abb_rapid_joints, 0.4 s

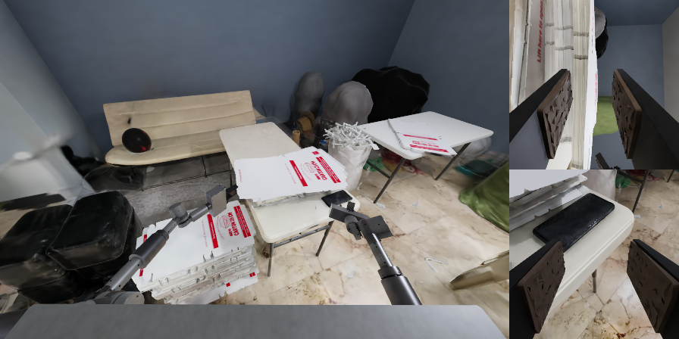R joints 96 -114 -77 -94 -34 46 41, 601 -436 105, 73 -38 -56, -46 -89 1, 44. L joints 52 120 -118 -45 -95 36 29, 730 108 109, 73 -68 -6, 2 -6 100, 28. Torso joints 284. Base. Camera 80 0 781, 77 0 -63, 0 -100 0
T_ROB_R: MoveAbsJ [95.7,-114.2,-77.3,-93.6,-33.5,46.4,40.7], vmax, fine, tool0;
T_ROB_R: g_MoveTo 44.0;
T_ROB_L: MoveAbsJ [51.8,120.3,-117.8,-45.2,-94.9,35.7,29.5], vmax, fine, tool0;
T_ROB_L: g_MoveTo 27.9;
Set_torso [284.0];
Set_base [0.0,0.0,0.0];

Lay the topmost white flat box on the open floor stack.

T_ROB_R: MoveAbsJ [94.2,-113.6,-77.3,-96.3,-29.9,48.3,38.2], vmax, fine, tool0;
T_ROB_R: g_MoveTo 43.6;
T_ROB_L: MoveAbsJ [50.4,120.2,-118.3,-43.1,-95.4,35.1,30.8], vmax, fine, tool0;
T_ROB_L: g_MoveTo 0.0;
Set_base [0.0,0.0,-0.2];
